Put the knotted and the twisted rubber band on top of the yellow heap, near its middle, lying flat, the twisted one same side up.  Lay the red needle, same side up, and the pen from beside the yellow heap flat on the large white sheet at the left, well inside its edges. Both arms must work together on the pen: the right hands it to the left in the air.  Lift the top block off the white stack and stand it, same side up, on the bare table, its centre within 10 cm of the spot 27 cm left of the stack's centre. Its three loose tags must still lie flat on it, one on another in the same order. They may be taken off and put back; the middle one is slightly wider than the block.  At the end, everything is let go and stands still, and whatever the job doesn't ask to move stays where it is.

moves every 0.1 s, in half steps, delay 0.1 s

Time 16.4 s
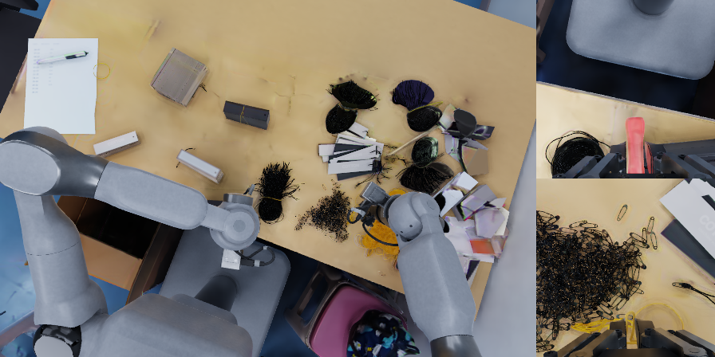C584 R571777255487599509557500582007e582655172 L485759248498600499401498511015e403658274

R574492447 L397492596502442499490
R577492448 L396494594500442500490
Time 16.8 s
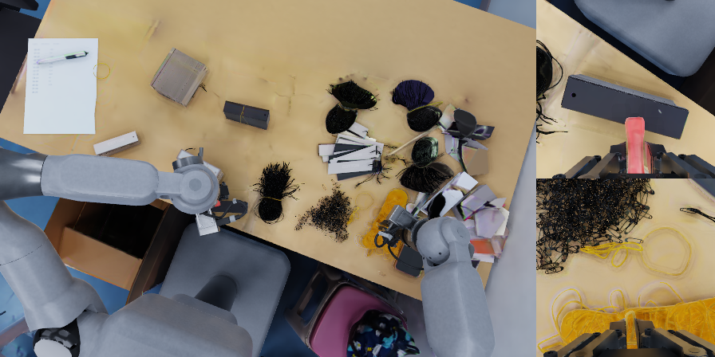C584 R585778243487599509557500582007e584657160 L465757266499600499404498472015e379656268

R521520494 L390496594502442499490
R510516503 L389500591502442499490
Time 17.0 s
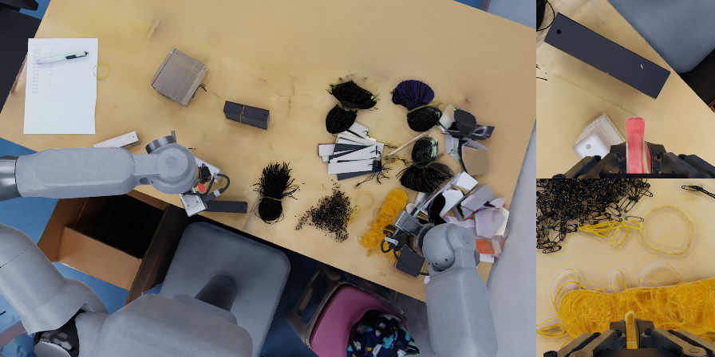C584 R588780240487599509557500582007e585659158 L454757275499600499412498453015e369656263

R503506509 L386504583500442500490
R502502512 L385504581500442500490e432508449
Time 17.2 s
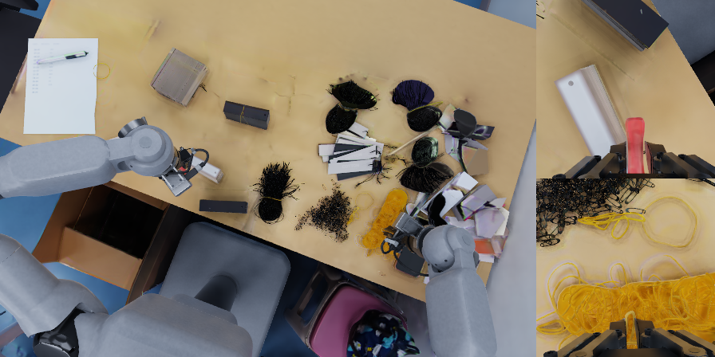C584 R589782240487599509557500582007e585660158 L443757284499600499423498436015e360659259

R503496514504500499514 L383506580500444500490e441504450
R504492511504500499513e502506495 L381504581502444499490
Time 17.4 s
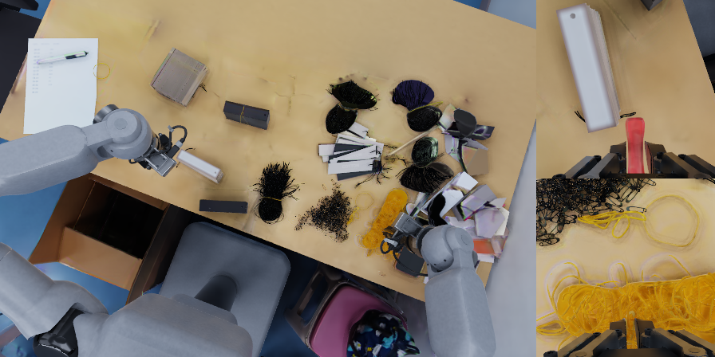C584 R589783240487599509557500582008e586660159 L431758291499600498438498422015e354660254

R505466513510504503510 L379510577502446499490
R507440514514508510500 L381512575502448499490
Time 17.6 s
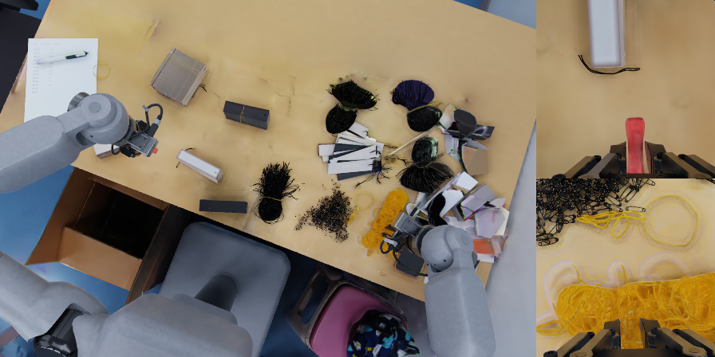C584 R589783240487599510558500582017e586661157 L419759299499600499454498411015e348662250

R516440520529520519500 L379518571499450498490e471510468
R522454524540530528500 L377522570499452498490e480504475
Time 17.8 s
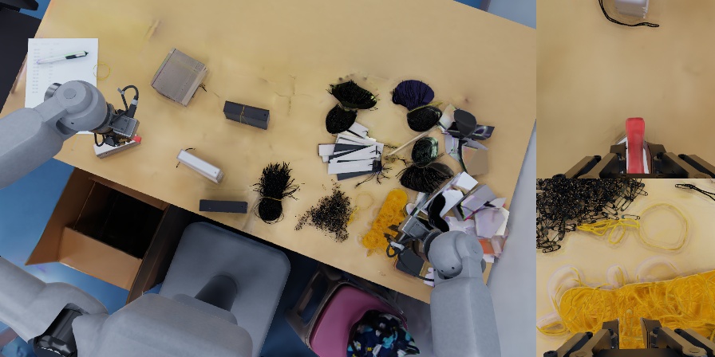C584 R589777241483597517561498579018e586664150 L407761305499600498470498405015e344665246

R525470521542538533500 L371530567503456501490
R527470526543540531500 L374536564502460499490
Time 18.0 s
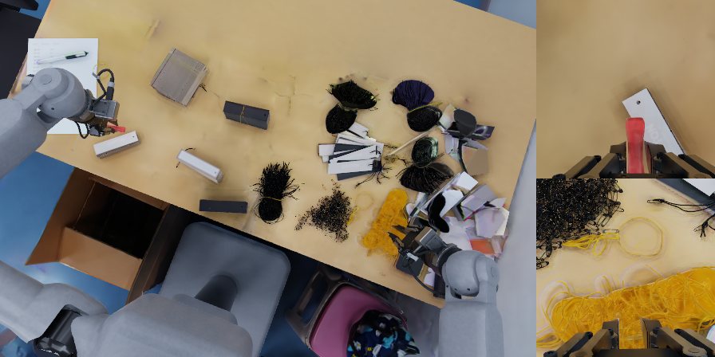C584 R591775241475591532571495570018e587673138 L395764312500600498486498401015e342666244

R528476530536550521507e447780404 L376542557500466500490
R547476517526564512507e427814401 L375546555500468500490e499512503
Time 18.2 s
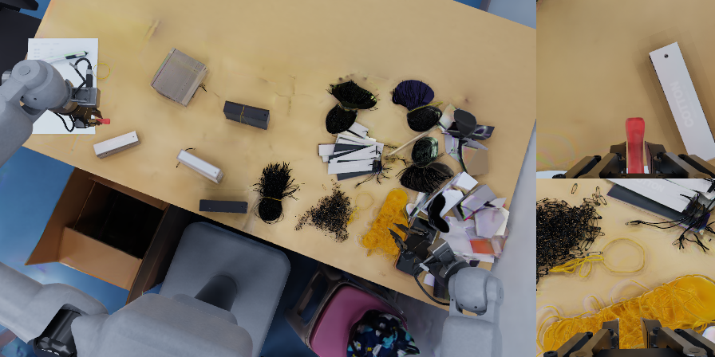C584 R592774243471585545579495561019e586680129 L382768318500600499499499400015e340669243

R536484529522580509505e422838401 L381548549500472500490e503508509
R530488536520592508500e445732399 L384548543501476502490
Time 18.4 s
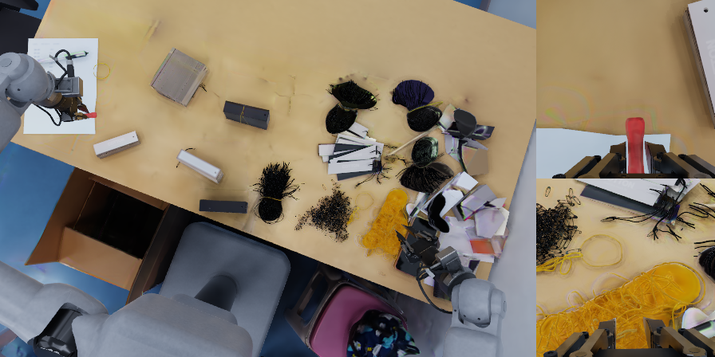C584 R596773243477582552586493550024e584680125 L371773323501600499509499400015e340670244

R529494532511600502500e467646423 L410538534500482500490
R526500524503604497500e484588457 L431528526500484500490
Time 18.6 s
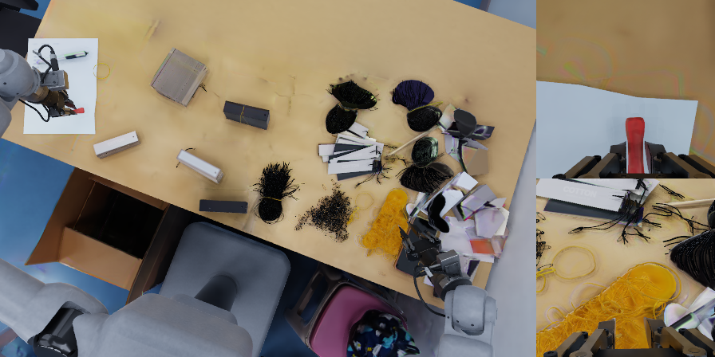C584 R599772245488580559595492531024e582683120 L360777326500600498516498401015e341671245

R522504518493604494500e503550497 L466520517502492499490
R513506512485598493500e521532539 L491516510
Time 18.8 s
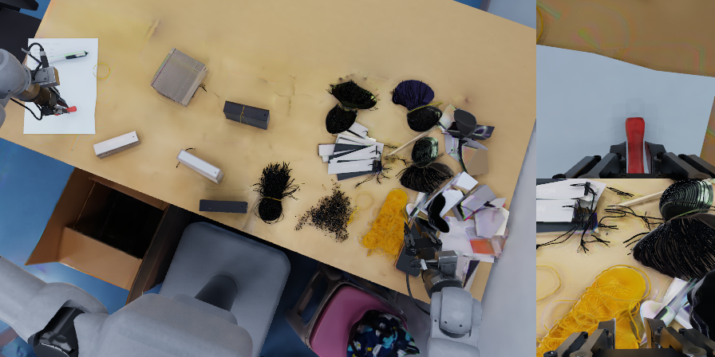C584 R603772248504579562600491505024e582686118 L354780328500600498521498402015e341673246

R509510501479590491500e535532570 L503512503
R512514491475584490500e541538593 L501506504
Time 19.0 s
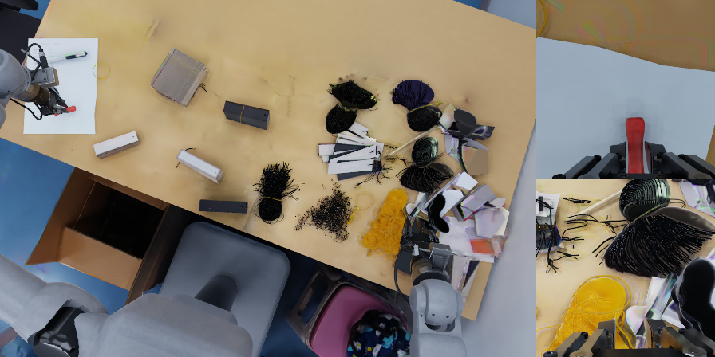C584 R604772250519579558598490481024e583689120 L353782329500600499521499402015e341673247

R510510488476570492500e538536595 L504500505500500500514e507492506
R508506488478558493500e532528593 L504498505500500500512e507490506
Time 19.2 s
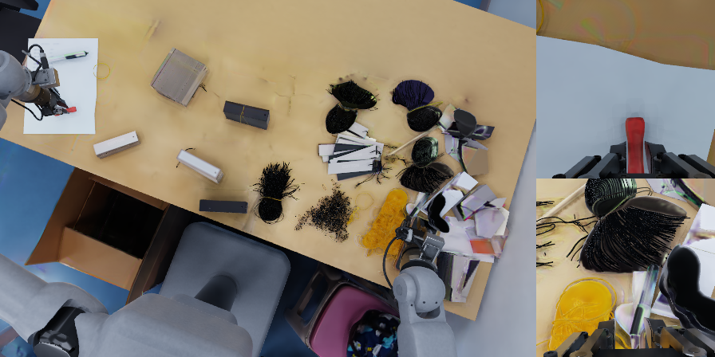C584 R605774250532581548591487461024e586691126 L353783329500600498521498402016e342673247

R504500494487534494500e519516561 L501496504500500500510
R502492506497510497500 L501496504
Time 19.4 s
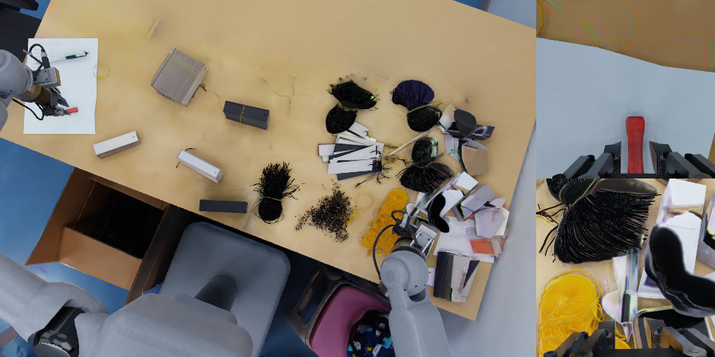C584 R605775248541584536583482447024e588694133 L354783329500600498521498402025e342673248

R508490504 L504496505
R507490506 L503496503
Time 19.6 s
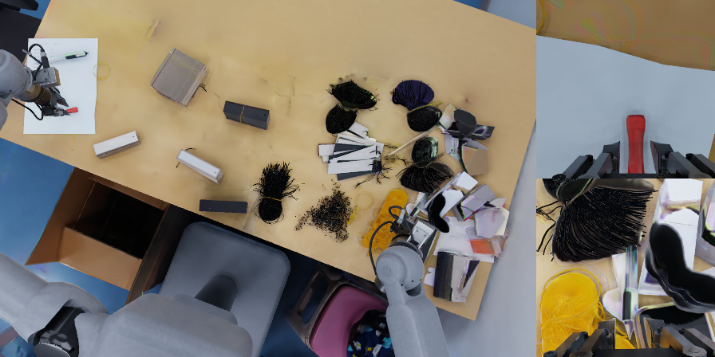C584 R605775248542584534582481446024e589694136 L353783329500600498522498402026e342672248

R507490506 L503498501
R507490506
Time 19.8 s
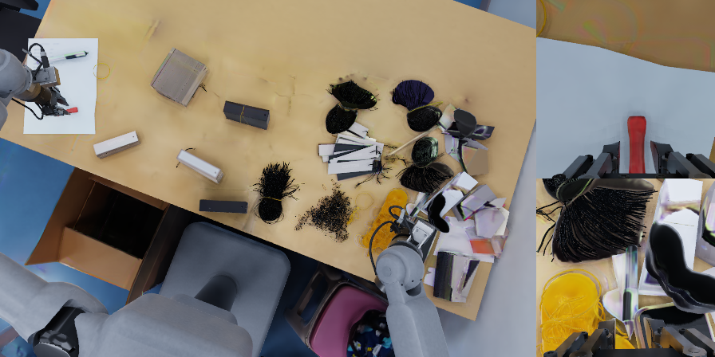C584 R605775248542584534582481446024e589694136 L354783329500600498522498402026e343672248

R508490505
R506492504
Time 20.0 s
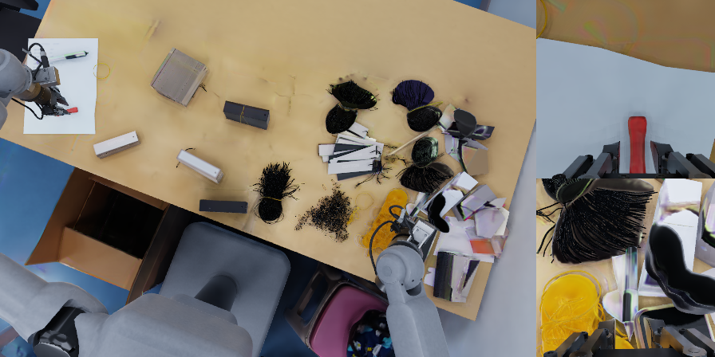C584 R605775249542584534582481445024e589694136 L354783329500600498522498402026e342672248

R503494503
hold
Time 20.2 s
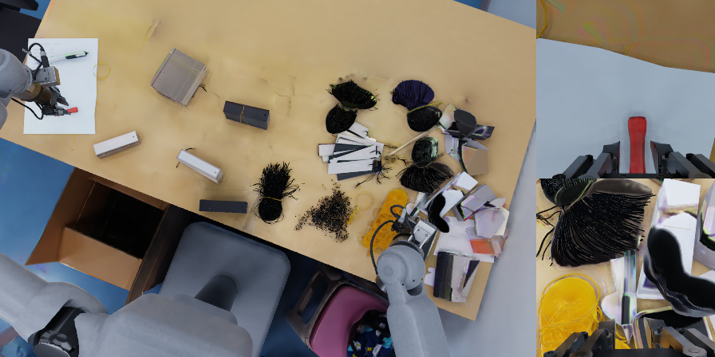C584 R606774249543584534581481445024e589694136 L354783329500600498522498402026e342672248

hold
hold
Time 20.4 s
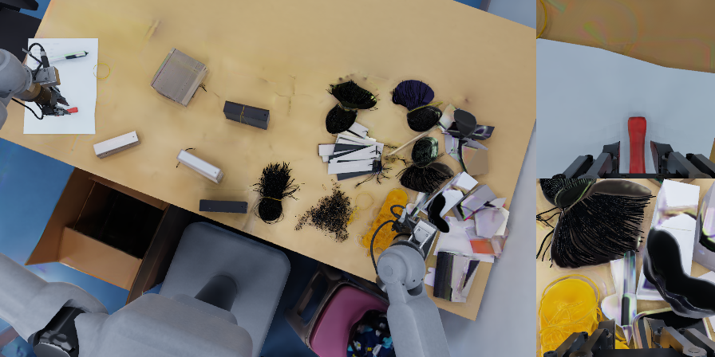C584 R606774249543584534581481445024e589694136 L354783329500600498522498402026e342672248

hold
R509520507500504500500 L500484500
R518540515500508500500 L500468500
R522552513500508500500 L499460503
